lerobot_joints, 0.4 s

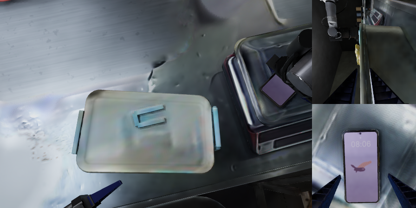R joints -32 -86 18 -109 -71 91 -1, 358 -450 137, 18 -29 -94, -85 -52 -1, 102. L joints 26 69 -24 -134 -13 -33 139, 193 65 177, 32 -95 -4, -1 4 -100, 28. Camera 176 -25 914, 26 -6 -96, -22 -97 0
{"right_j1.pos": -31.9, "right_j2.pos": -86.3, "right_j3.pos": 18.5, "right_j4.pos": -109.3, "right_j5.pos": -71.2, "right_j6.pos": 91.0, "right_j7.pos": -1.1, "right_grip.pos": 99, "left_j1.pos": 25.5, "left_j2.pos": 69.4, "left_j3.pos": -23.7, "left_j4.pos": -134.2, "left_j5.pos": -13.0, "left_j6.pos": -32.5, "left_j7.pos": 138.9, "left_grip.pos": 27}

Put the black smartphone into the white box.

{"right_j1.pos": -34.0, "right_j2.pos": -83.4, "right_j3.pos": 20.8, "right_j4.pos": -106.0, "right_j5.pos": -68.9, "right_j6.pos": 91.2, "right_j7.pos": -2.6, "right_grip.pos": 83, "left_j1.pos": 15.4, "left_j2.pos": 62.5, "left_j3.pos": -33.4, "left_j4.pos": -137.2, "left_j5.pos": -19.0, "left_j6.pos": -19.0, "left_j7.pos": 134.7, "left_grip.pos": 27}
